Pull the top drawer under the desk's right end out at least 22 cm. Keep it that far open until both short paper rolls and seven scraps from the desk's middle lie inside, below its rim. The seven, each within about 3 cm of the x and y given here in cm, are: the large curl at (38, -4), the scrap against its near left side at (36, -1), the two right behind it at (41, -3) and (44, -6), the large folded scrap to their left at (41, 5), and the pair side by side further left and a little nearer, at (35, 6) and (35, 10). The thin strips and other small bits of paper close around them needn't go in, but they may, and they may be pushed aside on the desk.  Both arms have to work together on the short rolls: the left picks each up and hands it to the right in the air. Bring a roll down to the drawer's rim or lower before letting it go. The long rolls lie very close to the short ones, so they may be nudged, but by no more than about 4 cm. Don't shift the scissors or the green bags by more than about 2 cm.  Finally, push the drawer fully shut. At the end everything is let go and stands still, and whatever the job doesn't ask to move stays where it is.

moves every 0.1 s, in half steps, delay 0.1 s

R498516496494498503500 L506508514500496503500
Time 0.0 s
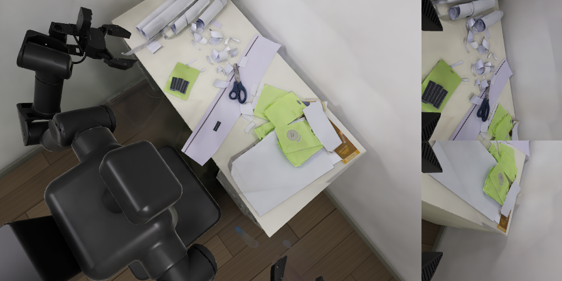C578 R568696201541560569587499450108e480707153 L435700380579557520526497404108e357703306

R495532490489496506500 L514516526500492506500
R491572478475490512500 L524526542500488511500
R487604469462484517500e459436438 L530534553501484514500
R477632463454482520500e459416427 L536536555501482514483
R467644459448480520500 L538536557499482513483
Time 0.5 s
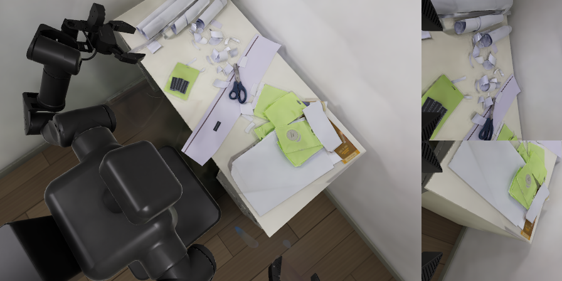C578 R567715196529578555591495460108e474699146 L440707392569565531540501408106e360703315

R452646461448482515500 L538536557500484511469
R441642467447482508500 L536536558501482514477
R421636473449482499500 L538538557499482513469
R410632479452480493500 L540534556499484513479
R400630487457480487500 L538538557499482513486
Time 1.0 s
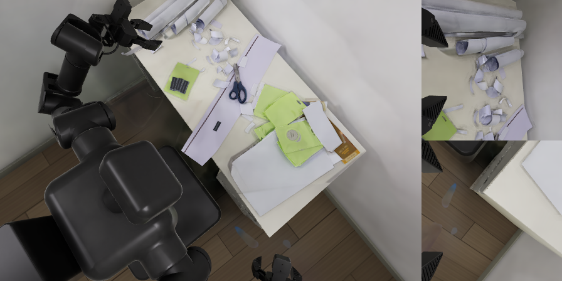C578 R555749186526595516595477478108e466682136 L449717407556572541554507416063e368703332

R398626498460476485500 L528536570501478517495e513450572
R408608526474468478488 L530542574501476517500e533462574
R424592550488460472488 L533542574501476517500e549474570
R443574556497458470479 L534542567499480516500
R459558562504456469484 L533538561498482514500
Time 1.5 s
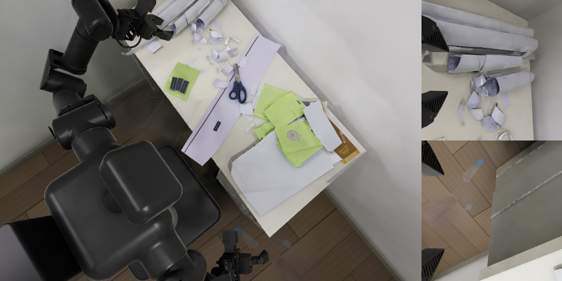C578 R541772194551586509585448512095e461673133 L455726424535578552568517428059e375696346

R473542565510456468479e497498500 L530530544499486510500
R480536563513456468485e511510500 L525520534499490507500
R488532563511458467480 L515510516499494504500e505476521
R493530564511458467486 L507504504e481470512
R495522550510468477487 L494506503
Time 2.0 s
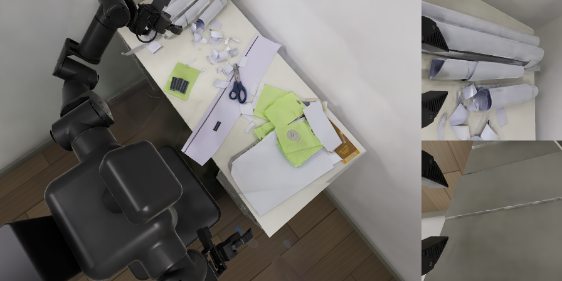C578 R537779212566563541554422532067e463675133 L460730432527580554572521434059e384693354

R497518530505480486492 L497508497
R501508517503490491495 L499504499e485486502
R500504506 Le485486502
L494504500
hold
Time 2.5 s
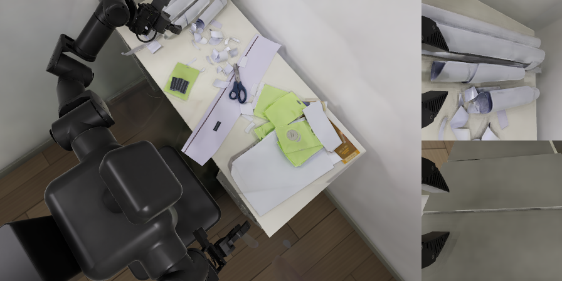C578 R537781216566557549546418534060e467679134 L460731431526580554572521434059e381690354

hold
hold
hold
hold
hold
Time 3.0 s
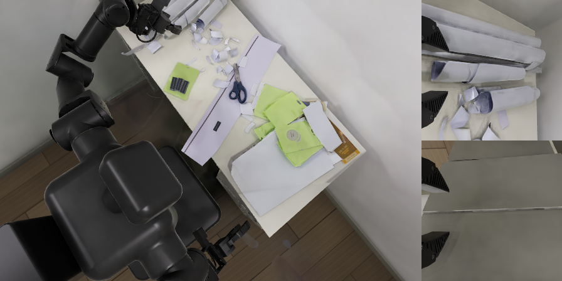C578 R537781216566557549546418535060e467680134 L460731431526580554572521434059e381690355

hold
R510512507500500500493 L503510506
R523524513500500500493 L506520511
R539538523500500500482 L512540519e489474509
R549548529500502500485 L517554529e493470513
R535542521500502500488 L511556526
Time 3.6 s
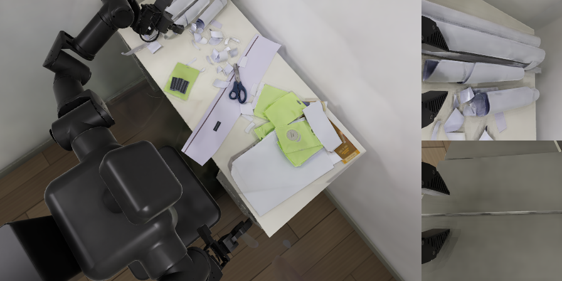C578 R543788219566558549545418535045e469686137 L462737436526580554572521434059e381687356

R515536511501500501495 L511546521
R497528497 L512526519
R493520493 L509520514
R488518492 L506510508501502499477
R485522489 L504502504500502497477
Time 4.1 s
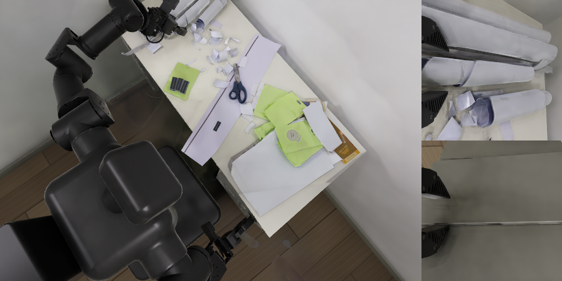C578 R545793220566556550545417534041e472692140 L464745440526580554572521434053e383686357

R480530487 L501500501500500500466
R475536483 L501498501500500500477
R461534472496502507500 L503498500500500500481
R448532462495502509500 L503500500500500500481
R426530445495502509500 L501482499500500500481
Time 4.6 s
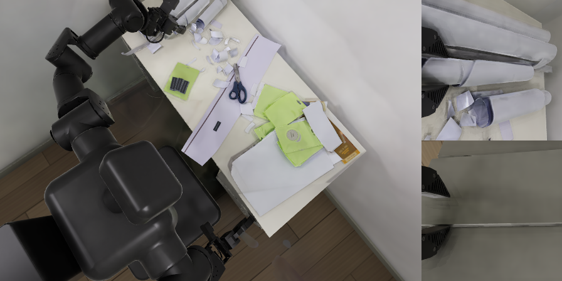C578 R543794219568553551542415532044e470692140 L465745440526580554572521434038e383685358

R413530435493502510500 L500464497
R402530429493502510506 L499428499
R400530426493502510500 L499402499
R397528423492500512500 L501412501
R397528423492500512500 L503436503
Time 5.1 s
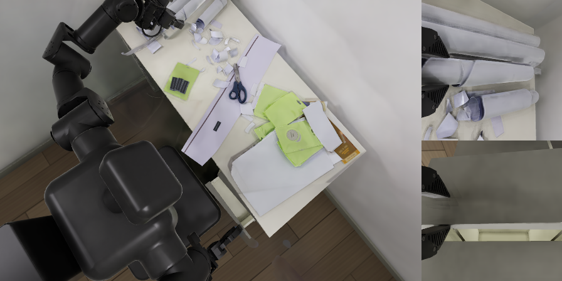C578 R527794207568552551542415532044e464685138 L464730439526580554572521434038e383681360

R397528423493502510500 L501470501e489466509
R397526423493502510500 L502484504e483464506
R397526423492502512500 L493504502
R398524425492502512500 L497508497
R398524425492502512500
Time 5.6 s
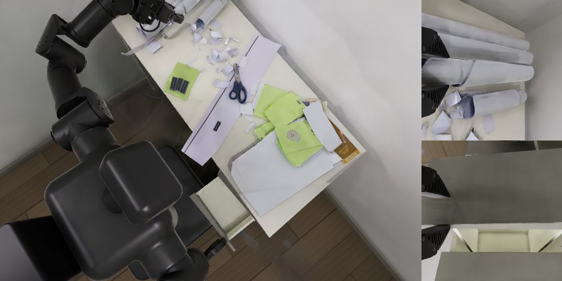C578 R509794194568552551542415531044e458679137 L464726439526580554572521433038e381676361

R398524425490500510500 Le490482502
R405522429492500509500 Le490478502
R410522433493502510500 L494504500
R434522450492502512500 L499506499
R453522465492502512500 L500500500
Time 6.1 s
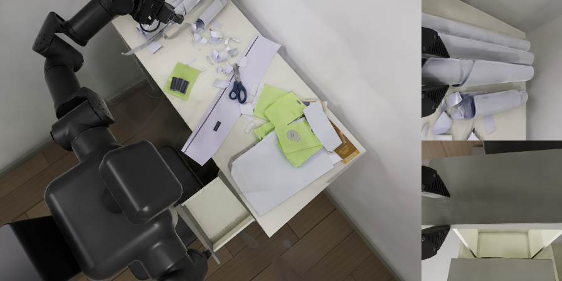C578 R493794182568553551542415532045e454677137 L464727439526580554572521434038e380674361

R469520477492502509500
R475520480493502507500
R477520481495502509500
R478520482493500510500
R480520484493500510500
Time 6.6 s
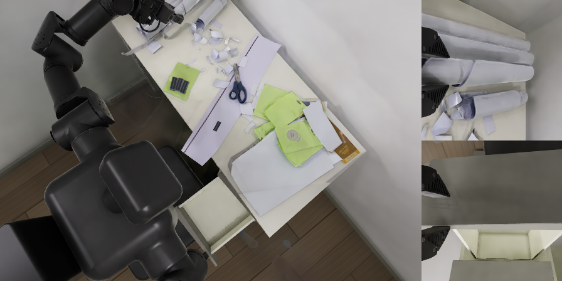C578 R491794181568553551542415532046e453676137 L464726439526580554572521434038e380674361

R480520484495502509500
R480520484493502507500
R480520484493502507500
R480520484493502510500
R480520484493502510500
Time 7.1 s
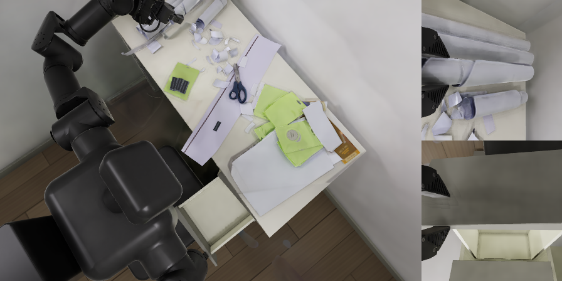C578 R491794181568553551542415532046e453675137 L464726439526580554572521434038e380674361

R480520484495502509500
R485508489493500507500 L507498487499506499490
R493498493493500507500 L512498473499510499490
R501482501495500509500 L521496448499520501490
R512468508 L533498427496530502490
R516448509 L536498417496534502490
R513440507 L535496415497534500490
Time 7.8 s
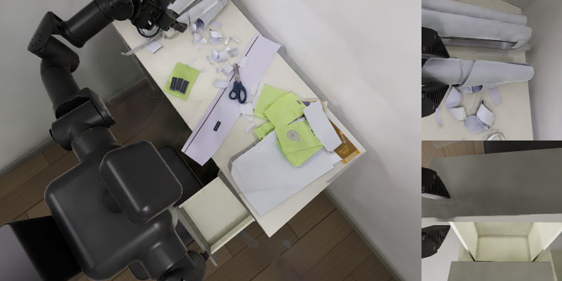C578 R493788183566557549546418535041e456667134 L471726424536582545557519420038e377673360

R519430506497502509500 L536496414496534499490e483482495
R533422511496504516500 L536498414494534500490e486476498
R567428521491506533500 L534500417496534502490
R593442532486506550500 L535498415496534502490
R614434548489504553500 L536496414497534500490
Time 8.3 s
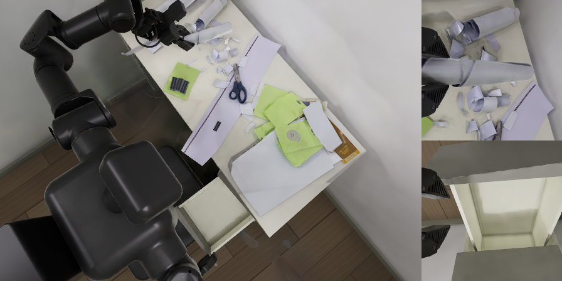C578 R506774186551575541566435537041e467647129 L480725402548583527529514405038e375669360

R614430554491504554500 L536496417497534500490
R610414558493502548500 L535500412496534502490e505464510
R610398564497498541500 L535500415496534502490
R596384564504498531500 L533502414496534502490
R590374570509498519500 L532502415496534502490
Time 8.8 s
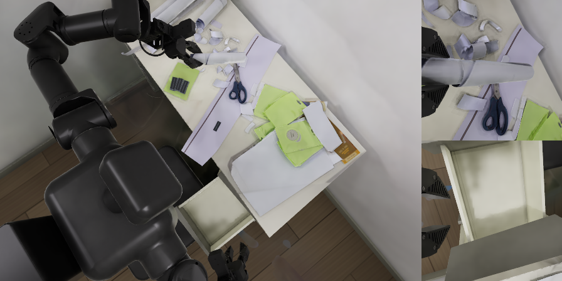C578 R529754200511592536590475536041e482632129 L490724380554584508499511401038e377659362

R573370571513496515500 L532502412496534502490
R564368570516496512500 L531504414496534502490
R555372576515496511514 L529506413494534503490
R553376581513494509500 L529506413494534503490
R535396603510490510500e593548502 L532502415496534502490
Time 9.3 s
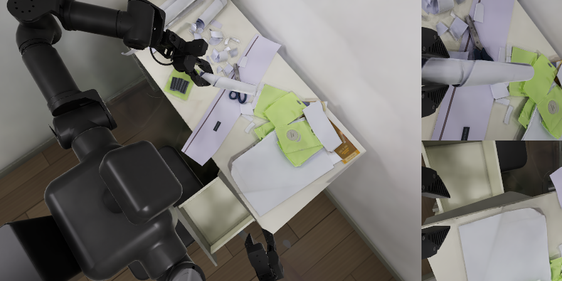C578 R541722219494588547592486536050e489637129 L500723357553584488468507406038e387640366

R524414615506488508495e628546515 L532502415496534502490
R502442633505484507500 L533500414496534502490
R493462638502482504500 L535500415496534502490
R481480638497480506511 L536500417496534502490e574486506
R480486639497480506513 L535500418494534500490e575492504
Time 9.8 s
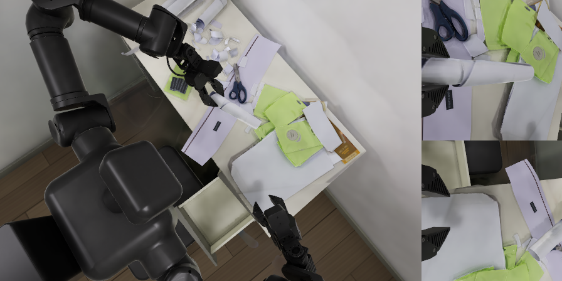C578 R543710250482586547588493546048e522646141 L508723334545584469440503420038e405629367

R476490641497480506518 L538496418496534499490
R474492640496480504511 L535498421497532500490
R475492630496480504513 L527498441497524500490
R478492621497482506509 L518500462497516500490
R485494584499490504508 L511500485500508500490
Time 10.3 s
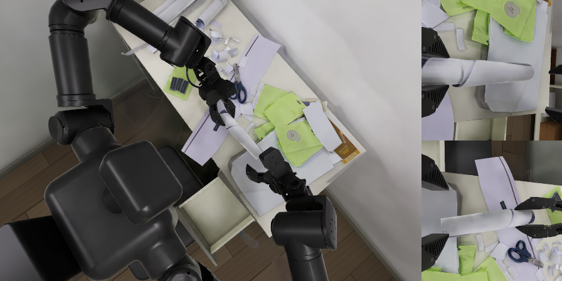C578 R537708284471587541580499560069e551650171 L515722317536582455422500437038e421627367

R489498553499494501505e519492559 L506500497
R495500523e508490527 L503498503e494508503
R496500507 Le493508505
hold
hold
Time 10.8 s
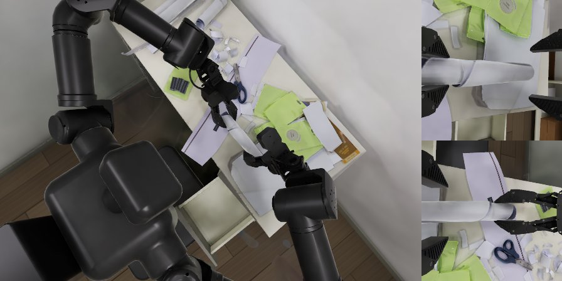C578 R536708291470587539578499563074e555650183 L516722316535582455421500438038e423628367

hold
R496510504
R493520507
R484542515499500501493
R477558522499500501493
R474558519497498503491
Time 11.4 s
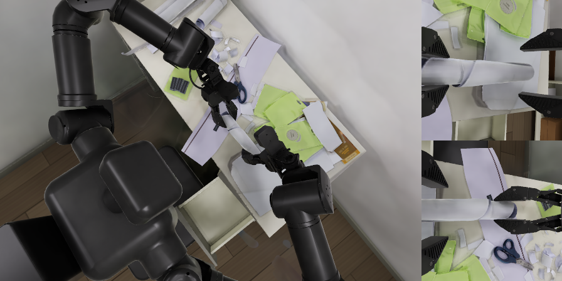C578 R534714295470587540578498562070e556652186 L516722316535582455421500438038e422628367

R478550515497498503494
R485538513499500501494
R488530510
R493516505501500501475
R497508500500500500477
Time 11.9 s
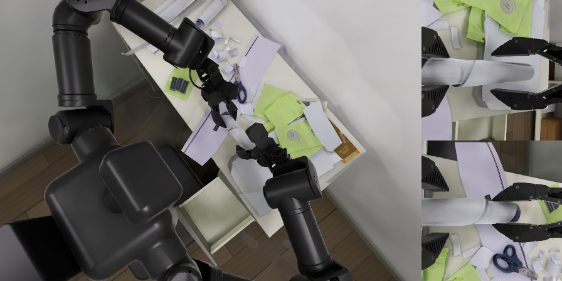C578 R531722298469587539578500563058e556656190 L516722316535582455421500438038e422628367

R500506497500500500464
R499504499500500500475
R496504499499500501484
R496504499499500501485
R497502497499500501485
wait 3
L500498500499500499520
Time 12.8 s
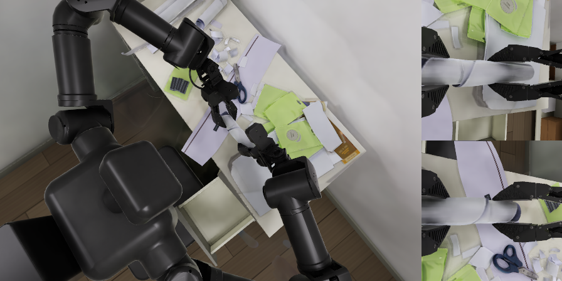C578 R531723298469587539578499562037e556657190 L516722316535582455421500438038e422628367

L499498501499500499520
L495488509500500500517
L488478513501500501507
R497502489500500500490 L477450531500498500500
R490506472497500503490 L466430545
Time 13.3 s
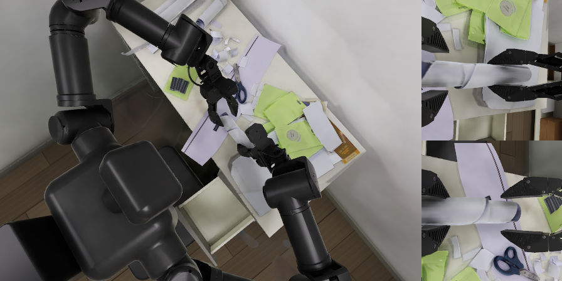C578 R530723297468587539578501562037e555657187 L513717319535582455421499438057e416628367

R475514433490504510490 L468444576501482499500
R462520402488506516490 L470466597501466499500
R459524380487508518490 L469498613500454500500
R454526367482508519490 L473516620501448499500e418560503
R449526363481508521490 L473526620499448499500e428568501
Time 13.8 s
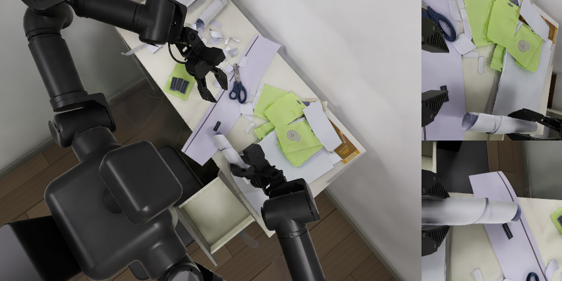C578 R520728272458586530580519558037e550656171 L506711345548582469445501416057e396633367

R449528363482508519490 L478524618499448499500
R451540365482512519490 L476524623500446500516
R455552366481514518490 L474524623500446500516
R466576378481518512490 L475524624499446499513
R475596389481522509490 L475526624499446499505
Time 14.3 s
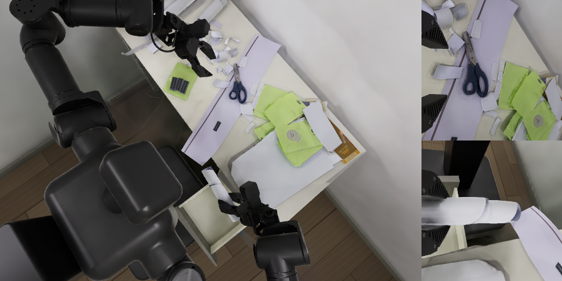C578 R510740239449583523581538544037e536653150 L500717377557582495491501400072e385645366

R482614404482526505490 L474528626499446501500
R495628417482530499490 L471530623499446501500
R492634430485536489490 L471532626499446501500
R486638438486542479490 L469534624497446500500
R472628447491544475490 L468534626500446500500e522498509
